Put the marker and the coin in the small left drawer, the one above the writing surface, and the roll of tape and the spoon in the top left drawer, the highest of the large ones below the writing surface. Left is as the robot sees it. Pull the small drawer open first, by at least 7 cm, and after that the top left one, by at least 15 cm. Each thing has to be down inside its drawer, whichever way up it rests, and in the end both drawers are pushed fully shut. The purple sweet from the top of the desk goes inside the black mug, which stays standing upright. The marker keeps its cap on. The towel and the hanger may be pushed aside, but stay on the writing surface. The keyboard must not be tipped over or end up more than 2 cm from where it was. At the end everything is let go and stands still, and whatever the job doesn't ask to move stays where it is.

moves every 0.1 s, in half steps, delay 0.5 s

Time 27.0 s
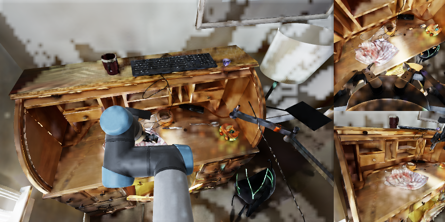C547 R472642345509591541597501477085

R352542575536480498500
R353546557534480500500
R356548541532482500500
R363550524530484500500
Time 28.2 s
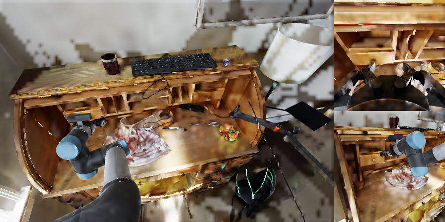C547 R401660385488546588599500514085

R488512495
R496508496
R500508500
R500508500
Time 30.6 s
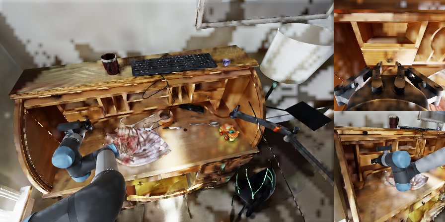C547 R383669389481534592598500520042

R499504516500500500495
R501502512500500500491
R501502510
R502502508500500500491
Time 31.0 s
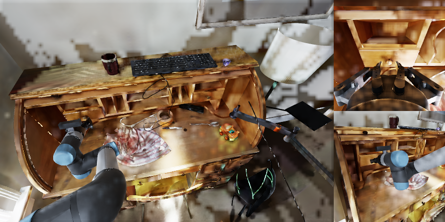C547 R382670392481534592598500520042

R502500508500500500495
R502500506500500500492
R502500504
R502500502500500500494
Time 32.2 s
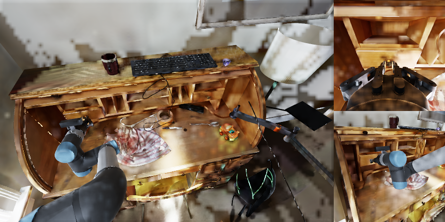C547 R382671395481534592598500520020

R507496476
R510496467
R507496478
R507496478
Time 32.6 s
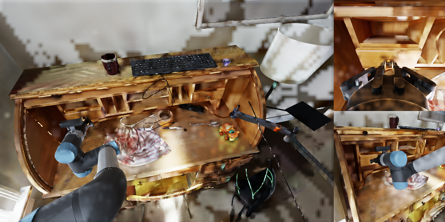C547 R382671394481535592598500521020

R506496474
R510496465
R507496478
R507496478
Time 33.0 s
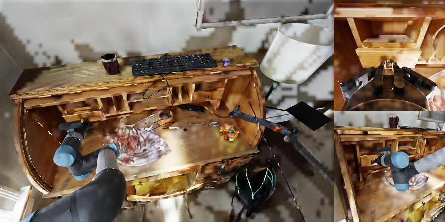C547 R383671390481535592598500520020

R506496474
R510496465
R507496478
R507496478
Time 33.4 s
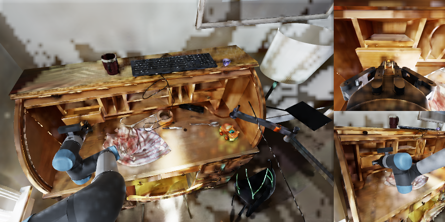C547 R384671386481535592598500520020

R506496474
R510496465
R507496478
R507496478
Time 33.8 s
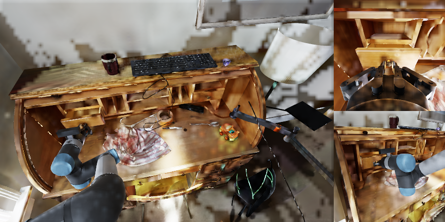C547 R385671381481535592598500520020

R507496476
R508496469
R507496476
R507496482
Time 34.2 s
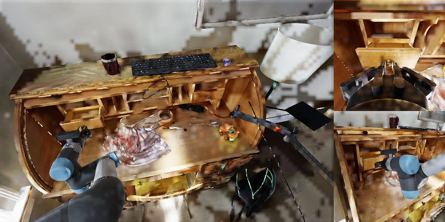C547 R385671377481535592598500520020

R505496484
R505496488
R503496490
R504496494
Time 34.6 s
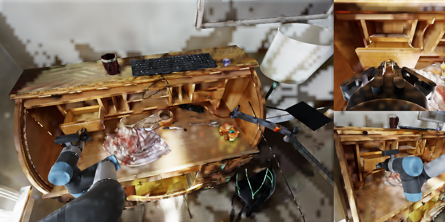C547 R386671372481535592598500520020

R504496494
R504496496500500502514
R502496496500500502510
R502496498500500502522
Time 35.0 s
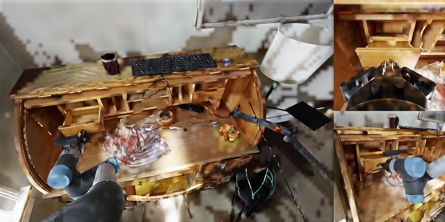C547 R387671370481535592598500520020

R502496498500500500515
R503490488500500500516
R505482480502500500507
R505480476502500500506
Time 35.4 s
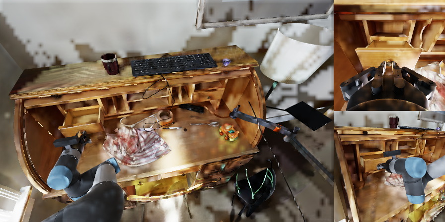C547 R387671369481535592598500520024

R505480476502500500507
R502478474500500500506
R502478474500500502506
R501484484
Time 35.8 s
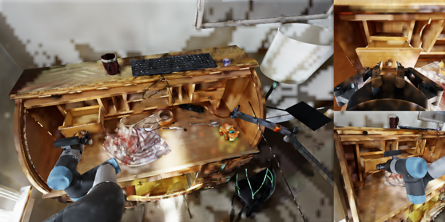C547 R388670368481535592598500520045

R500492492
R498496498
R498496498
R498496498
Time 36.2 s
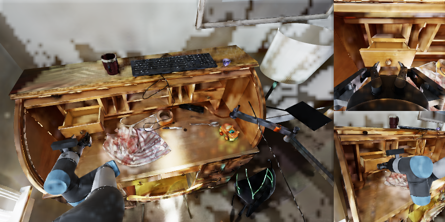C547 R389667363482535592598500520055

R498496498
hold
hold
hold
hold
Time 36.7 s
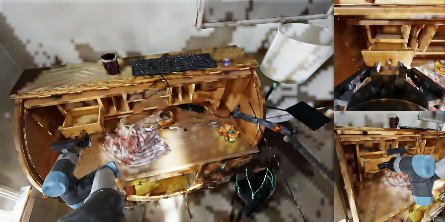C547 R389666363481534592598500520055

R497522478496502500500
R491574420486506505500
R491634350475514510500
R502664306469518510500
R518650309472520508500
R524602362482514503500
R514550435492508500500
R505518484
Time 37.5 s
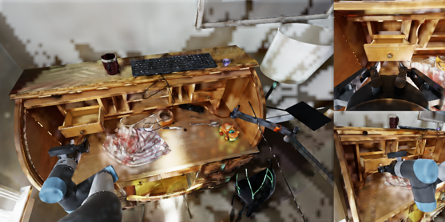C547 R388677350483540590599505516055

R502508500
R502508500
R502508500
R502508500
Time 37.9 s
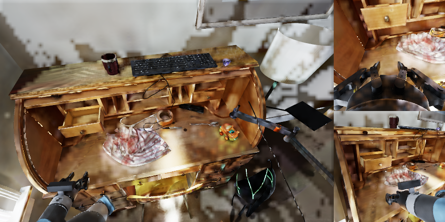C547 R390696324490551585599510506055

R502504500
R500502500
hold
hold
hold
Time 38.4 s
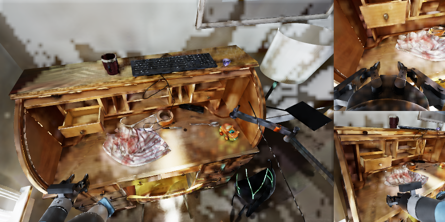C547 R391697323490551585599509506055

hold
R500506498
R499520486494506500500
R500540470486516501500
R503556454480524501500
R506562441480530499500
R510562433482532497500
R514558427486534495500
R518550427492534494500
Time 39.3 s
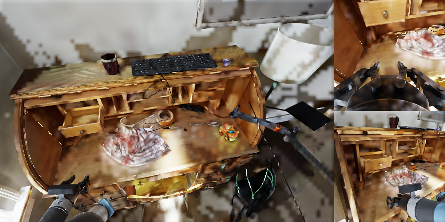C547 R391700321493554584600509503055

R520540431496530492500
R520530441500526492500
R515520455502518492500
R508510471502512496500
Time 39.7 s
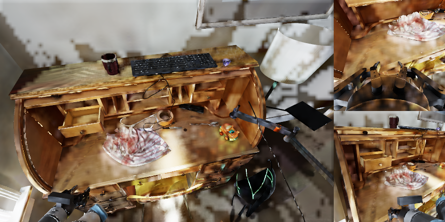C547 R393712310509564576598507483055

R503504488
hold
R498496500
R498496500
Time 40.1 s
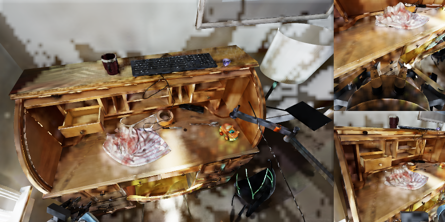C547 R397719298526565571594501465055

R498496500
R498496500
hold
hold
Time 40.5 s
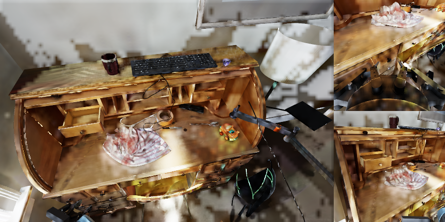C547 R397720296529564571592500462055

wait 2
R502510504
R505522510
R509532513
R507524510
R509524509
R509528509
R513536513
R511528509
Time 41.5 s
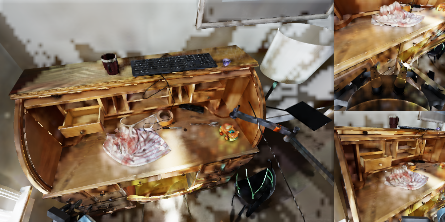C547 R398722297529564571592500462055

R511526509500500498495
R511530509500500498495
R513536513500500498495
R509528509
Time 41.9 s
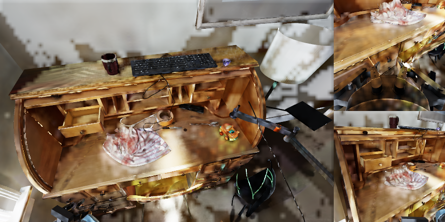C547 R398726298529564571592501462055

R509526509
R511528511
R513536515
R511528511
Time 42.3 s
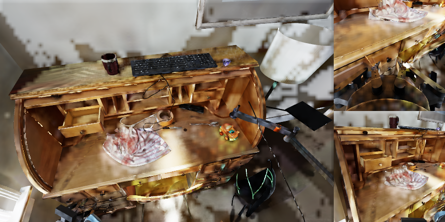C547 R400731300529564571593500462050

R509526511
R511528513
R513534517
R511526511
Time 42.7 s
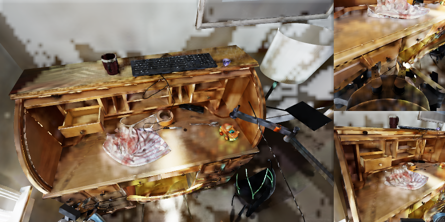C547 R401734302529564571593500462049

R509524513
R511526515
R513532521
R511524513
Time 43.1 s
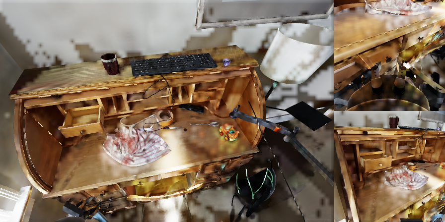C547 R402738304529564571593500462049

R509520513
R511520513
R511520515
R509518511
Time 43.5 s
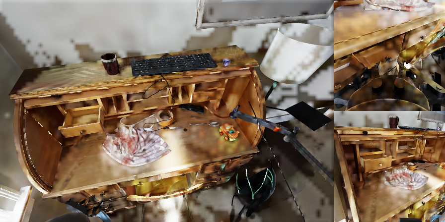C547 R403742307529564571593500462049

R506512508
R506512506
R506510504
R506510504
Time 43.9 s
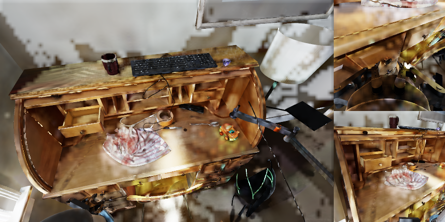C547 R405745310529564571593500462049

R506508502500500500487
R506506500500500500487
R506506498498500500487
R506508498
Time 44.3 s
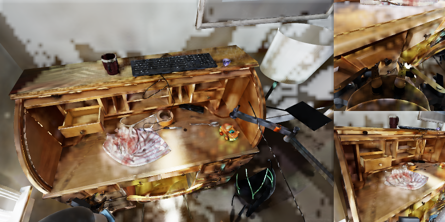C547 R405746311529564571593500462049

R505506488
R507502478
R508502469
R510500467498500500500
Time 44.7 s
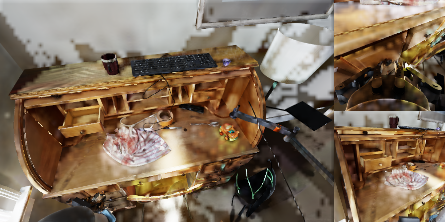C547 R405746311529564571593501462036

R510500467496500500500
R508498471
R508498473496502500500
R508498471496502502500
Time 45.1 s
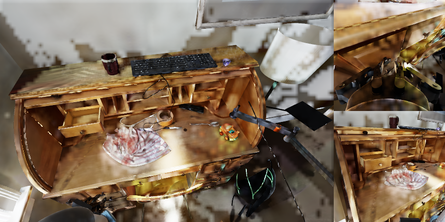C547 R406747309529565571593500462036

R510498465
R508498471496500502500
R508498471
R508498471496500500500
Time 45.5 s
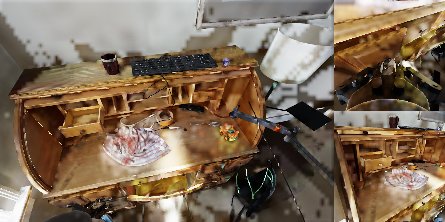C547 R407747303528566569593500462036

R510498467496500500500
R508498473
R508498473496500502500
R508498471
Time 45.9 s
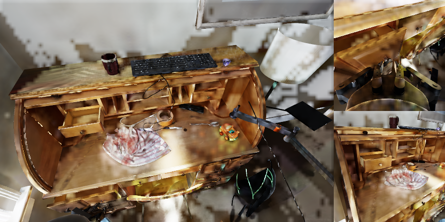C547 R408747298528568568592500462036

R510498465496500502500
R508498471
R508498471496500500500
R508498471496500500500
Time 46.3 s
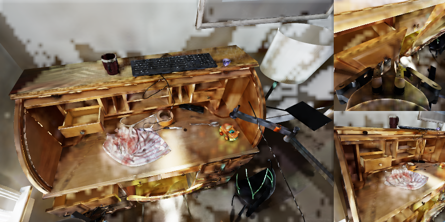C547 R409747293527570566592500462036

R510498465
R508498471496500500500
R508498471496500500500
R508498471496500502500
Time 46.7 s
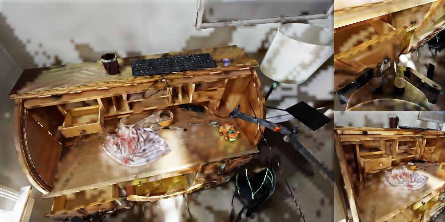C547 R410747288526572564592501462036

R510498467496500502500
R508498473
R508496471496500500500
R508498469
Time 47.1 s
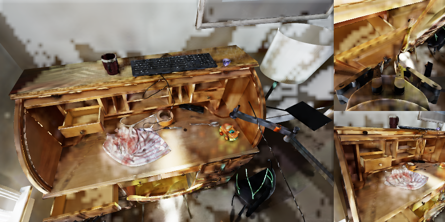C547 R411747283526574563592500462036

R510498465496500502500
R508498473
R508498471494500502500
R510498471
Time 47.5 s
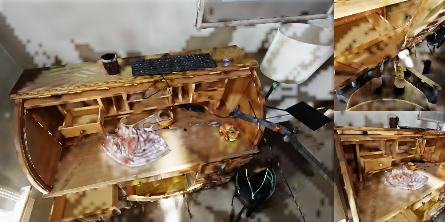C547 R412747278525575561592500462036

R510498465494500500500
R508498471
R508498471496500500500
R510498469
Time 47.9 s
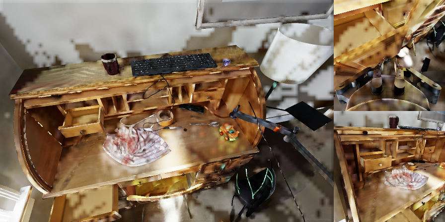C547 R413747272524577559592501462036

R510498465496500502500
R508500471
R509500477496500500500
R509500477
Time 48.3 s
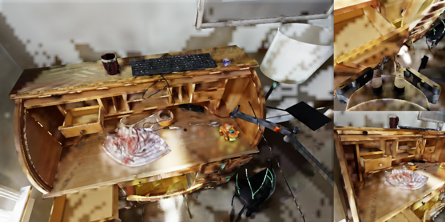C547 R414746267523579557592500462036

R507500484498500500512
R506500492500500500512
R502488494500500500511
R499478488
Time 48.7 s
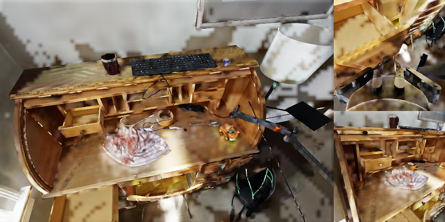C547 R415746262522580555592501462036

R497468486
R499476488
R499474490
R499472490
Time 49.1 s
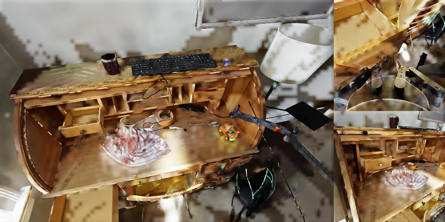C547 R416746260522581555592500462048

R497466490500498500500
R500474492
R502474496498496500494
R502472498498496500494
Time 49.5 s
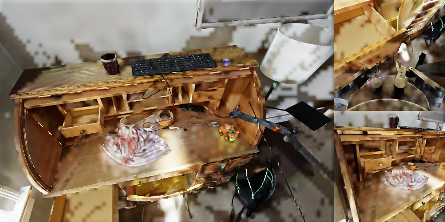C547 R415742258522581555592500462048

R502466500498494500495
R502472500
R506472502498496500494
R506472502498496500494
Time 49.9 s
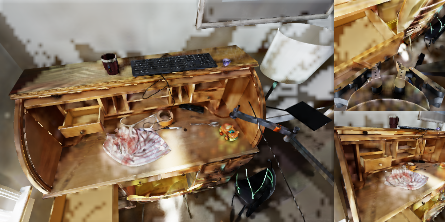C547 R415736256522581554593500463047

R506468504498494500494
R504474502
R506474504498494502494
R506472504498494502494
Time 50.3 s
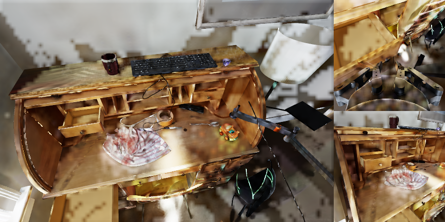C547 R415731256520582554594500465042

R508466504498492500495
R506472502
R504486502
R502496502
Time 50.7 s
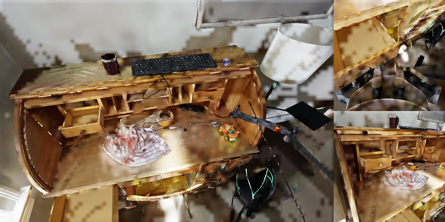C547 R415726257518582554595500468035

hold
hold
hold
hold
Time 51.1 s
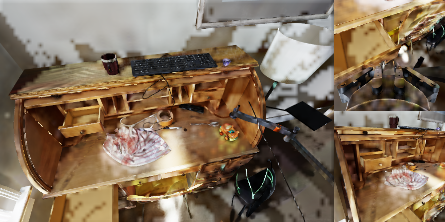C547 R416721257516583554596500472030

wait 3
R501496510
R500480540500500502500
R505458584500500504500
R514434629502500506500
R532414662504500506500
R555396685510500503500
R582382695514500501500
